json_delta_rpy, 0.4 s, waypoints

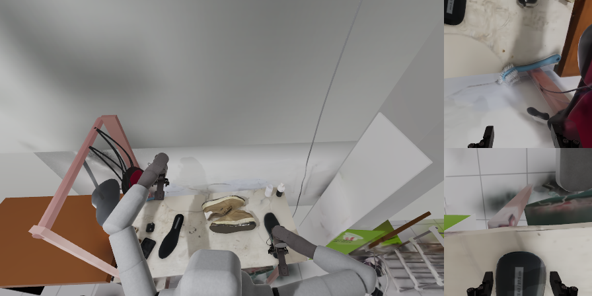R 252 -346 35, -1 -17 -99, 8 98 -17, 69. L 578 344 288, 16 34 -93, -15 94 31, 70. Camera -63 -34 1227, 71 -1 -71, -3 -100 -2

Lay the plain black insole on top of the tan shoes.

{"right": {"position": {"x": -19.7, "y": 0.4, "z": -10.1}, "rotation": {"roll": -0.1, "pitch": 0.1, "yaw": -0.1}, "grip": 1.00}, "left": {"position": {"x": 0.0, "y": 0.1, "z": 0.0}}}
